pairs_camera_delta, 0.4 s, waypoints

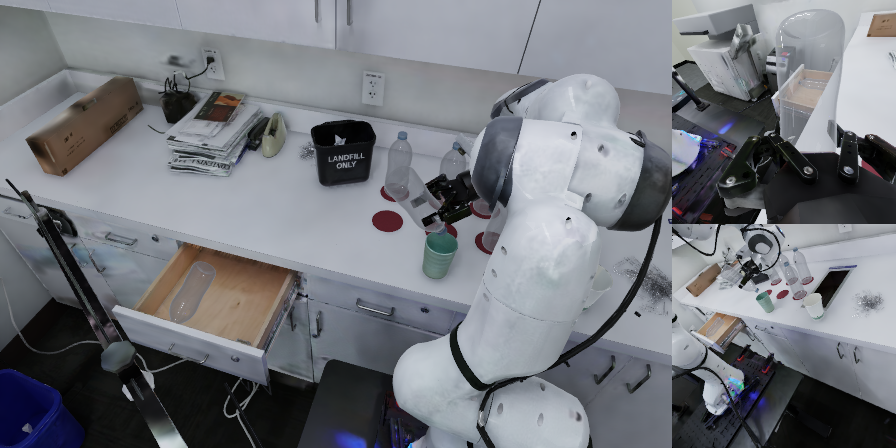R 192 -26 997, -87 47 13, -21 -60 77, 69. Camera 893, 0 -71 -70

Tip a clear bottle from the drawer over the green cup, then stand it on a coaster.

position x=+17 y=-10 z=-14 rotation rx=+2.8 ry=-0.3 rz=+7.5 grip=-39
